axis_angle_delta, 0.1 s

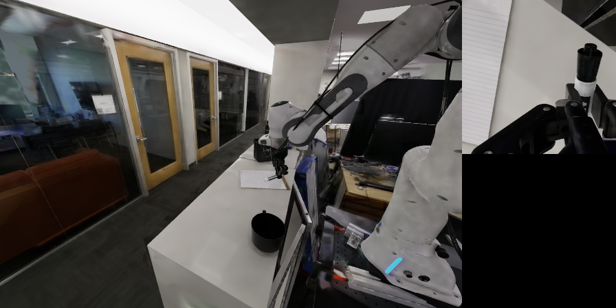R 426 -97 171, -8 -16 -98, -67 74 -7, 16. Camera 263 597 567, 49 -77 -40, -84 -55 2

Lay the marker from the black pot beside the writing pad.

position: 1.8 -3.6 -0.1; rotation: 0.51 -0.60 -0.62 4.9; gripper: 0.0
